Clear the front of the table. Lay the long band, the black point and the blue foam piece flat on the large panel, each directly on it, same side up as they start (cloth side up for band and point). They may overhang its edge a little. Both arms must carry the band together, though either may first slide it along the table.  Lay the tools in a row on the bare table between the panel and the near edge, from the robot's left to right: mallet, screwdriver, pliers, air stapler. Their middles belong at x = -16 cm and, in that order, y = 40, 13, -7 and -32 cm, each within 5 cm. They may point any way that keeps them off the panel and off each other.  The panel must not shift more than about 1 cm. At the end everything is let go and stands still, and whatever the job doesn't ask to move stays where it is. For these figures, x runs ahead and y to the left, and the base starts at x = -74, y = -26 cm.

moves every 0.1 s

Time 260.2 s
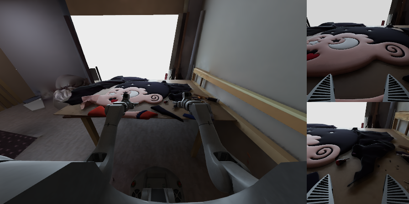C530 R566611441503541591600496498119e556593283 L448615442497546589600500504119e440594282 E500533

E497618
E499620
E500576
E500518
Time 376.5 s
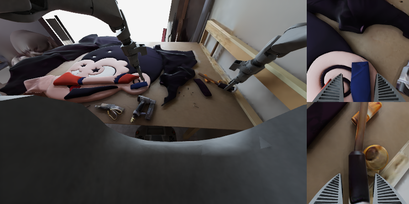C554 R650627383509596527569475568073e627510287 L480612396520598507526501403073e429488321 E500554

R498505504 L498499499
R498505504 L498500499
R498504503 L498500499
R498503502
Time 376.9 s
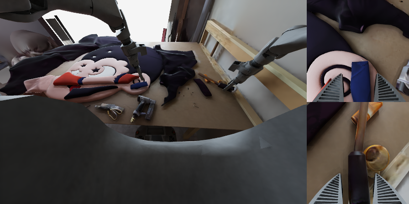C554 R650629384509596527569475568073e627511288 L479612396520598507526501403073e429488321 E500554

R498502502
R498500503
R497499503
R497500503
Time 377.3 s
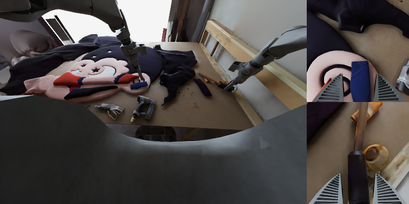C554 R650629384509596527569475568073e627511288 L479612396519598507526501403073e429488321 E500554

R497500502
R498500501
hold
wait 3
R500500500500500500460
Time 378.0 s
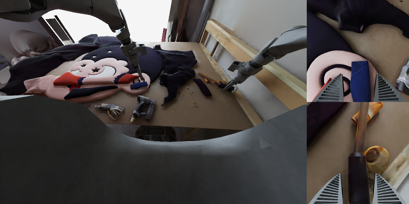C554 R649629384508596527569475568063e627511288 L479612396519598507526501403073e429488321 E500554

R500500500500500500460
R500500500500500500460
R500500500500500500460
R500500500500500500460
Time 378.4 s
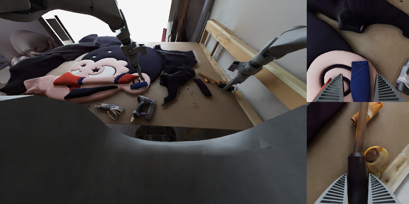C554 R649629385508596527569475568045e627511288 L479612396519598507526501403073e429488321 E500554

R500500500500500500460
R500487500
R500474500
R503460500
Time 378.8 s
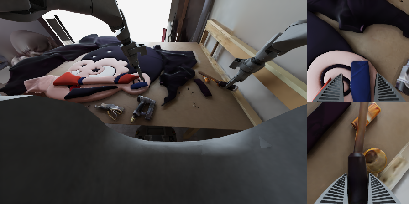C554 R648622385508596527569475568045e627509287 L479612396519598507526501403073e429488321 E500554

R504452500
R503457502
R503467502
R504483499
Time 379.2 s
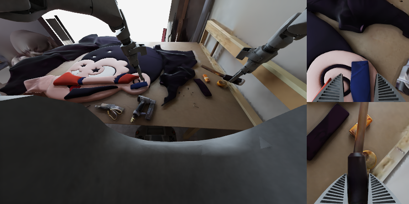C554 R648608385507596528569475568045e628503284 L479612396519598507526501403073e429488321 E500554

R504494499
R504500497
R504501497
R504501497
R504501497
R503500498
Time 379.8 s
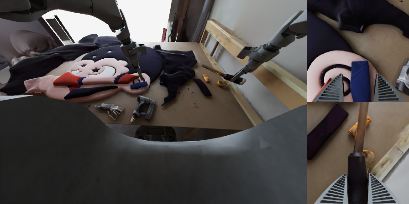C554 R649607385508596528569475568045e628502284 L479612396519598507526501403073e429488321 E500554

R502500499
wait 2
B499505502
B499510505
B499515507
B500519508
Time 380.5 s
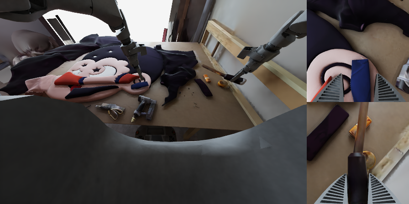C554 R649607385508596528569475568045e627502284 L479612396519598507526501403073e429488321 E500554

B500521508
B500522508
B500522508
B501522508
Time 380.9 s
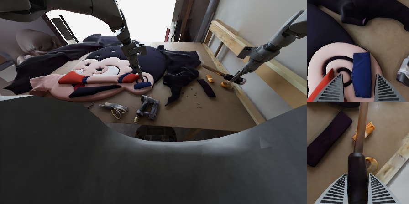C553 R648609386508596528569475568045e627504285 L478614396519598507526501404073e429490321 E500554

B501522509
B501522509
B501522509
B501522508
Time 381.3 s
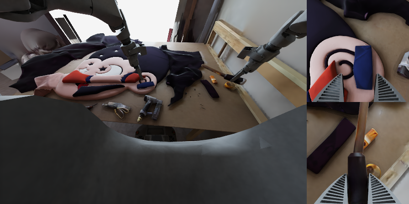C554 R647610385508596528568475569045e628504284 L477615393519598507528501404073e429490317 E500554

B501522508
B502522509
B502522509
B502522509
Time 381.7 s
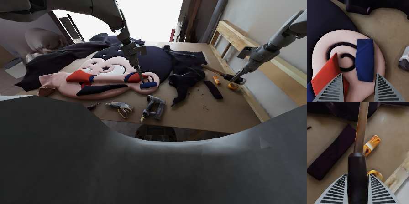C554 R645607388508596528568475569045e625502286 L475612395519598507528501404073e426488320 E500554

B502522508
B502522508
B502522508
B502522509
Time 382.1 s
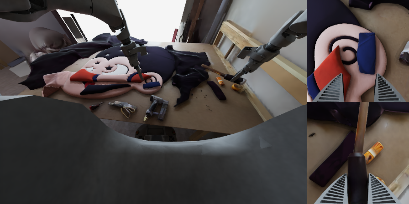C553 R652611388508596528569475568045e631506287 L482616397519598507527501404073e432492322 E500554

B502522509
B502522509
B502522509
B501522508
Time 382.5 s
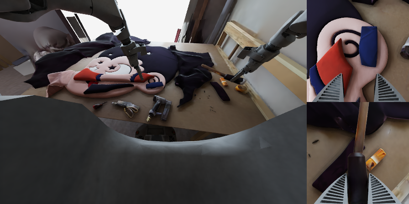C554 R648610385508596528569475568045e628505284 L478616394519598507527501404073e429491319 E500554

B501522508
B501522508
B501522509
B501522509
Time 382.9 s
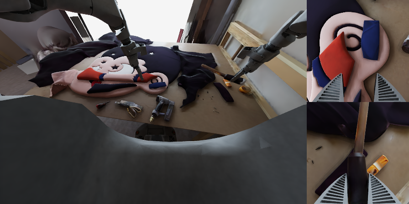C554 R649608385508596528568475568045e628502284 L478613394519598507527501404073e429488319 E500554

B501522509
B500522509
B500522508
B500522508
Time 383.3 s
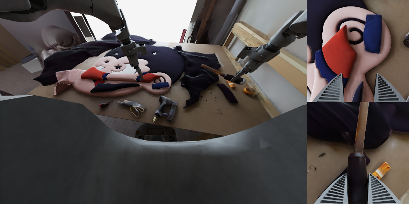C554 R645604387508596528569475568045e624499287 L475609397519598507527501404073e426484322 E500554

B500522508
B500522509
B500522509
B500522509
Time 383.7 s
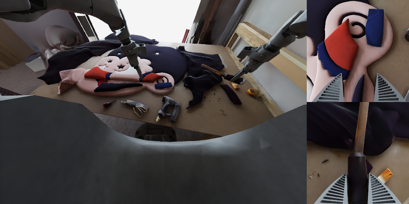C554 R647608389507596528568475569045e628503288 L477613396519598507528501404073e428489320 E500554

B500522508
B500522508
B500522508
B499522509
